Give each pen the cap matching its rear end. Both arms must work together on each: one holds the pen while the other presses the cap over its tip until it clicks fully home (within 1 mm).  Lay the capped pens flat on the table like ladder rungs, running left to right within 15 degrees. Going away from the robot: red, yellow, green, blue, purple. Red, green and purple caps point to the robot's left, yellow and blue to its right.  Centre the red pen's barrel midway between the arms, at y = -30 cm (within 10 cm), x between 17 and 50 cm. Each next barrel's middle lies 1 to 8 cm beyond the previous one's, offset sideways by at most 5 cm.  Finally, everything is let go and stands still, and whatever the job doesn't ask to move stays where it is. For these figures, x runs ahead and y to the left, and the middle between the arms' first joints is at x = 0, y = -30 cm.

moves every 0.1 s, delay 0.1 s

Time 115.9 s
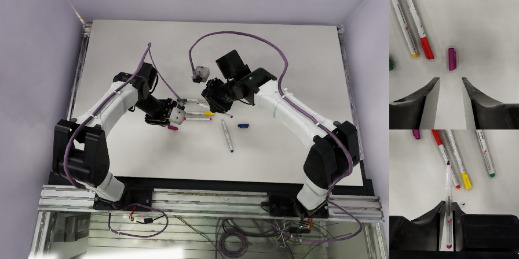C573 R512693328444582510538515591009 L475706319555582484469503405033

R500502500
R500501500
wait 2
L503507499
L507514499
L511525497500498500500
L513535495
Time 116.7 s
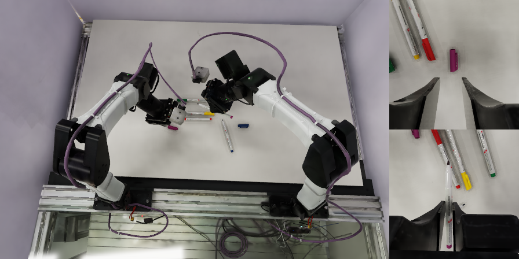C573 R512694328444583509539516591009 L476706319555582485468504405033

L510537493498496500500
L508533497499496500500
L504524500501496500500
L502519501501496500500
L500514500500497500500
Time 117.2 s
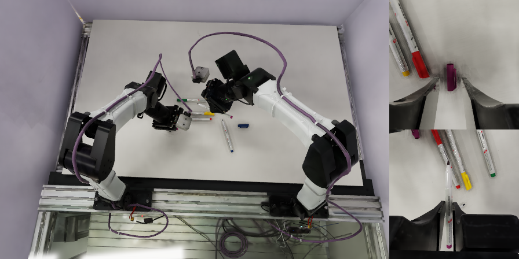C573 R512694328444582509539516591009 L480717318555582485468503405033

L498513499500497500500
L496512495499497500500
L495511493499497500500
L495510493498497500500
L495508494499497500500
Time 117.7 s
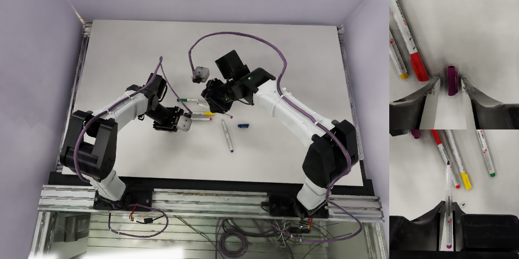C573 R512694328444583510539516591009 L480719317555582485469504405033

L496507495
L496507494
L496507494499498500466
L496507495499497500466
L496507496499498500478
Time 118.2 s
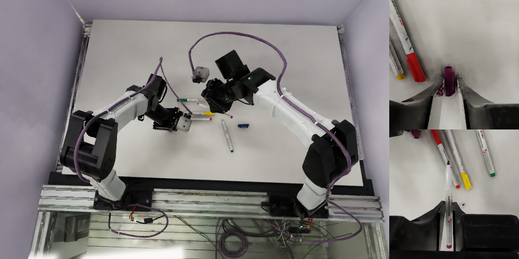C573 R512694328444583510539516591009 L479720317555582484469502405014

L496507497500498500487
L497507497500498500487
L497507497500498500487
L497507497
L497507497
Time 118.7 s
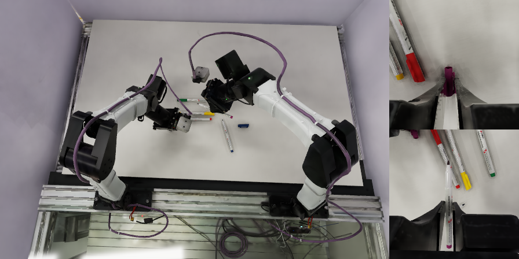C573 R512694328444583510539516591009 L479720317555582485469503405014

L497494497
L497481496
L497466496
L497451498
L498444502502498499490
L497448503507498498490
L494456499509497498490
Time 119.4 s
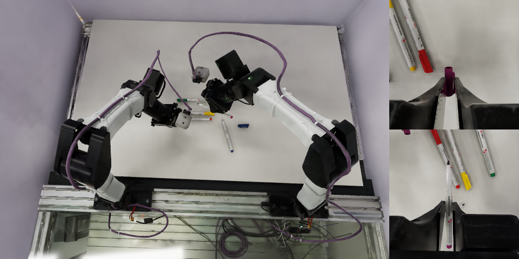C573 R512694328444583510539516591009 L480709318556582487469506405014

L490469499514496496490
L488478503520496495490
R498500497500499500492 L486489504523495494490
R495500495499498500492 L488492509526496494490
R491500490498495501492 L489490515529496494490
